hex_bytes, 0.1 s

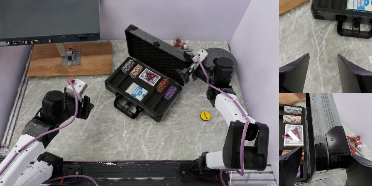R 208 737 588, -67 14 73, 67 -30 68, 74. L -199 794 427, 45 44 78, 87 -1 -49, 53. Camera 958, 2 86 51, 100 -2 0

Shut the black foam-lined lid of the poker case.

8107807F385F7E5727272800800800800800800631
